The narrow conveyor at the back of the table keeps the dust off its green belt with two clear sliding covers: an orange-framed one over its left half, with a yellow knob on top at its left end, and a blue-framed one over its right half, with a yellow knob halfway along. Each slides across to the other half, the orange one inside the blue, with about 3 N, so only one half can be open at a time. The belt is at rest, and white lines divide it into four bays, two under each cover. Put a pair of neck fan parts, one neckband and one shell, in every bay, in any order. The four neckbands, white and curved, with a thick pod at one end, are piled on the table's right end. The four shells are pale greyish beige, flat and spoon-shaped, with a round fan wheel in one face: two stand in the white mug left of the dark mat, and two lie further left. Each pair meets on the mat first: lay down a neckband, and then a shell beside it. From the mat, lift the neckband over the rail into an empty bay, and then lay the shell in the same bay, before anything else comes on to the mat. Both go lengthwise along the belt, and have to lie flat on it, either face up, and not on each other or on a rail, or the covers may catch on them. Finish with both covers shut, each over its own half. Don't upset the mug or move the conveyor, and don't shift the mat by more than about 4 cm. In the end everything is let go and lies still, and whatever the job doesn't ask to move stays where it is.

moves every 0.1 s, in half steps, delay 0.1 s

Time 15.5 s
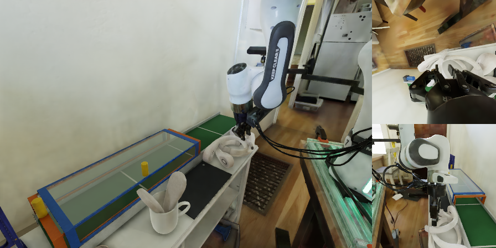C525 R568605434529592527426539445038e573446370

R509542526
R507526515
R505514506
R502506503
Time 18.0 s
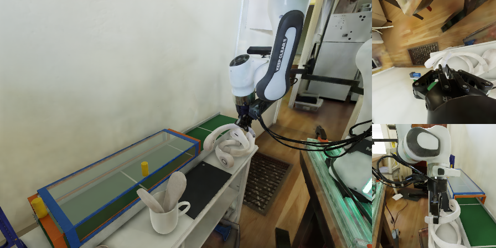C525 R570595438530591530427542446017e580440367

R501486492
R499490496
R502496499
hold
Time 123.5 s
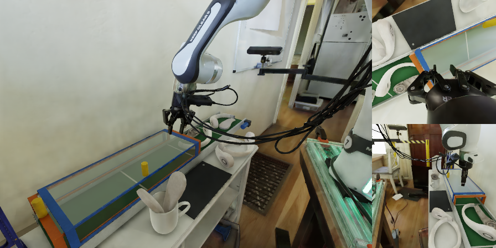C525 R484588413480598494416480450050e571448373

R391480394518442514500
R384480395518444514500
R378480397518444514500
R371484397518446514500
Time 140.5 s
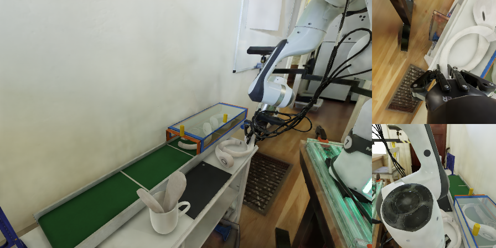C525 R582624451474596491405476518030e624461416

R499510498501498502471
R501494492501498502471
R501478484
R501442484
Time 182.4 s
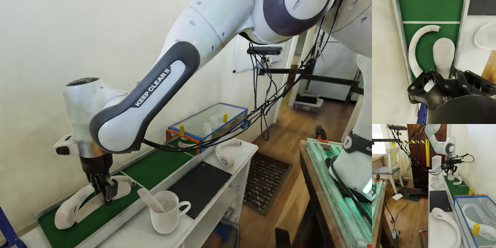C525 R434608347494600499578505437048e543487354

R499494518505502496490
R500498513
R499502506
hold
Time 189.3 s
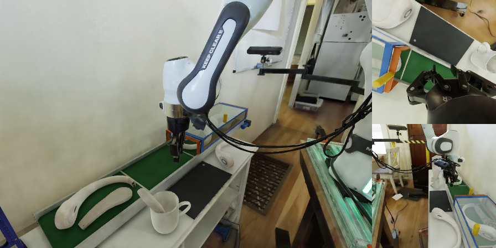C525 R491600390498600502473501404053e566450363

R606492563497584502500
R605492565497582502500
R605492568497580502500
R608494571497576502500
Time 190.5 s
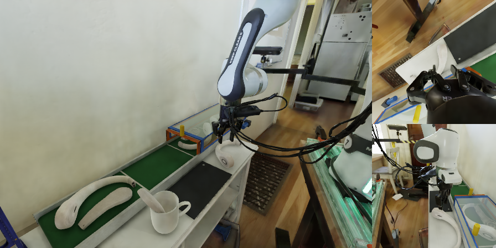C525 R541603421500600500405501470053e579443374

R472536503
R469526506500494503500
R466518508500494503500
R467514510498494504500
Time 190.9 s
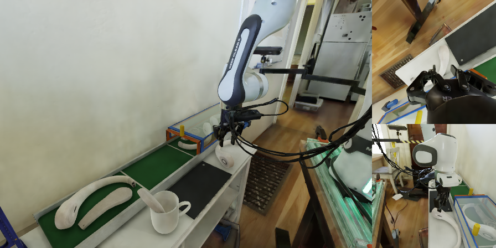C525 R542607420501600501404501471053e577445376

R472512509
R483512508
R491508504
R497504500
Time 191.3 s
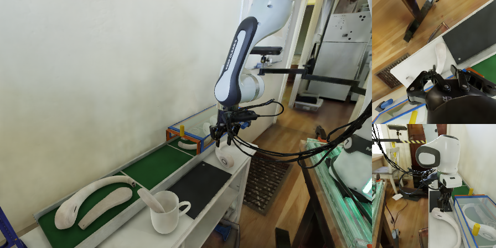C525 R539608422499600500405499469053e576446378

hold
R501496494
R502496496
R502496496
R503496498
R503496498
R502496496
R502496496
R502496496
R498522501
R496548505501500502500
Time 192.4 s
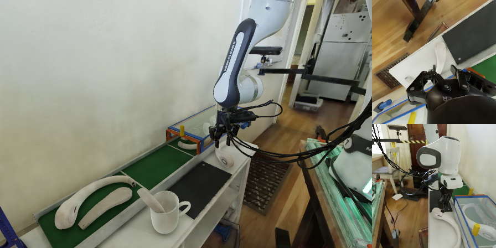C525 R538609422499600500405499469053e575448379

R495572506
R494588512
R494588515
R492580516
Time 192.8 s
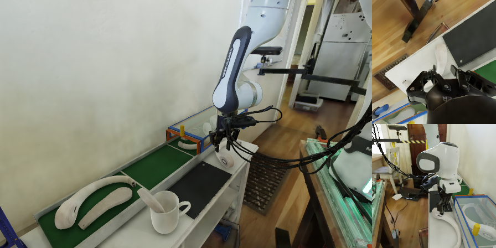C525 R538615421499600499405499469053e573451382

R493558513
R493536510
R494522509
R495512506
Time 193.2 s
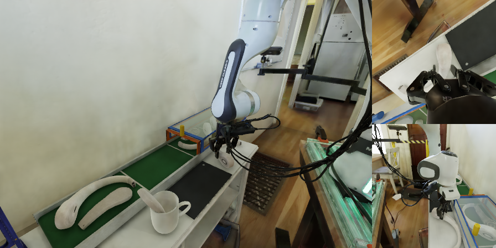C525 R539622421499600499405499469053e570457386

R495510506
R498510507
R498510507502500503460
R498512507502500503460
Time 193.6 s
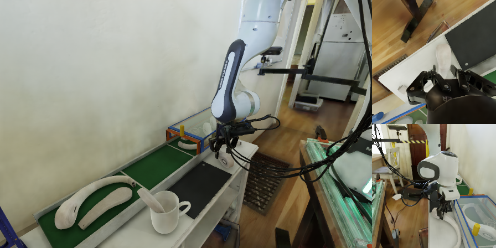C525 R538623421499600499405499469051e570457387

R499512506501500502460
R500512507503500500461
R501510504503500500470
R501510504503500500470
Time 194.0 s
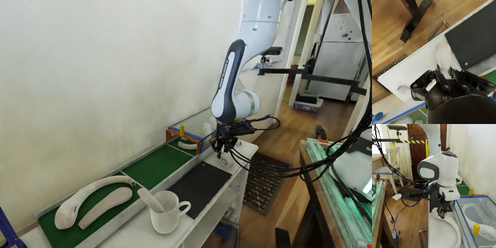C525 R538623421498600499405498469030e570457387

R509498498503500500470
R517484492
R526448488
R535414483
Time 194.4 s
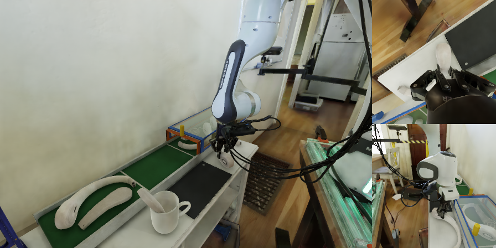C525 R539622421498600500405498469030e571457387

R531394488
R524384492
R515406483
R511434479
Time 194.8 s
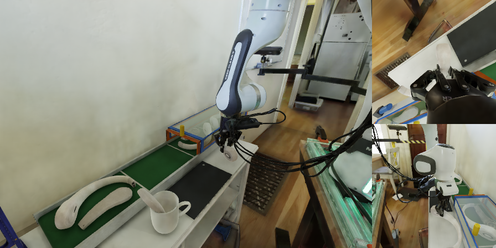C525 R542614423497600503405498470030e574451383

R512458476495498496490
R511474479495498496490
R511480481495498496490
R508480484
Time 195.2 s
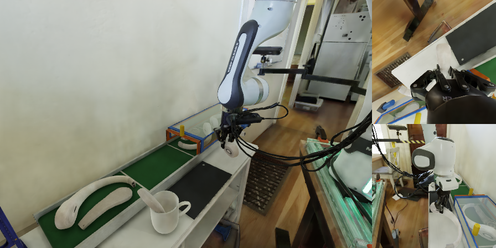C525 R542609422497600502405498469030e577446380

R505478486
R501480492
R500486493
R499494496
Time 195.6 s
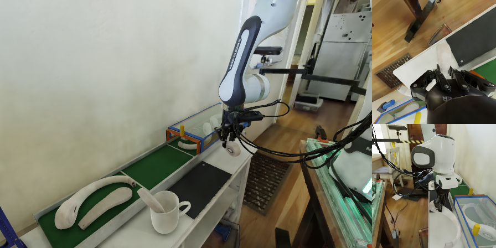C525 R543607420498600500405498468030e579445378

hold
R501506502
R500506503
R498506504
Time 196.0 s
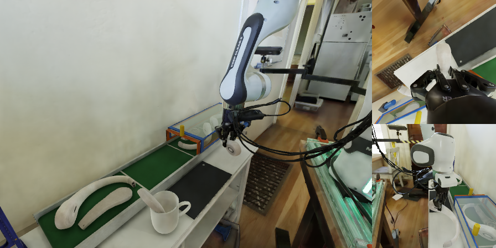C525 R543606419498600500405498469030e580444377

R498506504
R498506504
R498506504
R498506504
R498506504
R502480499
R505454494
R496416485
R487382473
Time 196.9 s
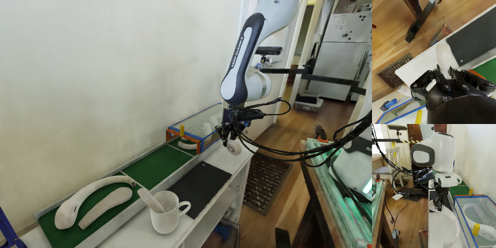C525 R544605420499600501405499469030e580443376

R449384443497504502490
R420398415497510502490
R394434385496516501490
R383464370496522501490
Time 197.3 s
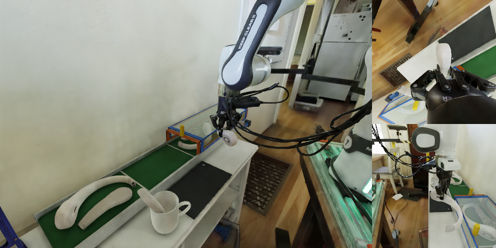C525 R535591415499600501404500471030e587436367

R376484368496526498490
R372494372496528495490
R366500378496528495490
R363506381496526495490
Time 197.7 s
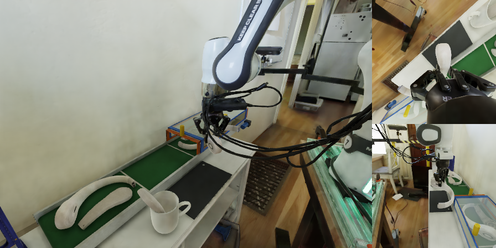C525 R517587394499600499401499484030e585436359

R375530399498520494490
R389552414498516494490
R419596446498510494490
R443632471498506497490
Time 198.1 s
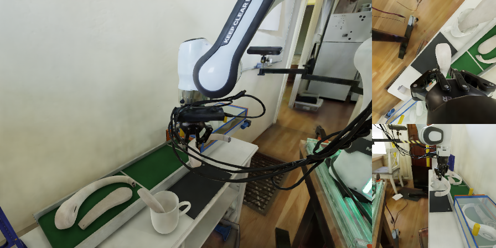C525 R499591377501600499400501493030e574442354

R464646490
R472646499
R478620501
R477590500
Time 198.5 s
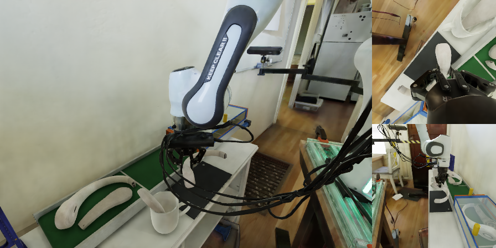C525 R497609376504600500400504495030e562452354

R477564500495498504490
R478546497495498506490
R481528495495498506490
R487516493495498506490
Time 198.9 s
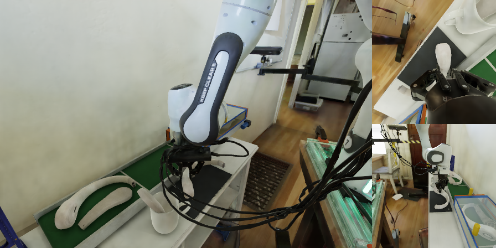C525 R496619376504600500400504496030e556460355

R491508492495498504490
R494502492495498504490
R494502492496498505490
R494502492496498505490
R494502492496498505524
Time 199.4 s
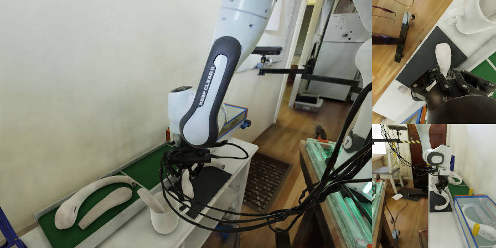C525 R496620376504600500400504496030e555461355

R494502492495498504524
R494502492495498504524
R495502494495498504515
R498502497497498502506
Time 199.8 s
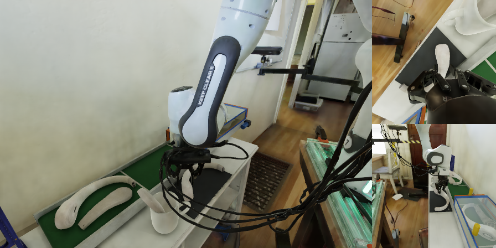C525 R495620376503600499400503496051e555461356

hold
hold
hold
hold
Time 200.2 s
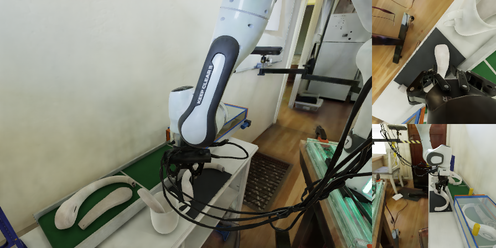C525 R495620375502600498400502495054e555461356

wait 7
R506484498
R512468496
R508440491500492503500
R505412484498484504500
R491392469496454511500
R482386451494428515500
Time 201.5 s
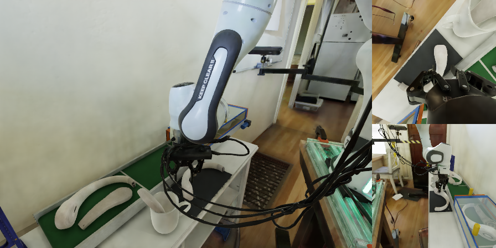C525 R494616375500600498401499490054e557458357

R484392439492404519534
R488404441494392522534
R494416449498386527530
R495424454503384530520
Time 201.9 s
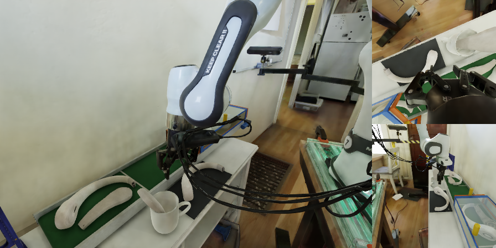C525 R487602365490599491416487447072e565450360

R495430454507382535511
R495434451511382537500
R494438446515384539500
R493442445519384541500
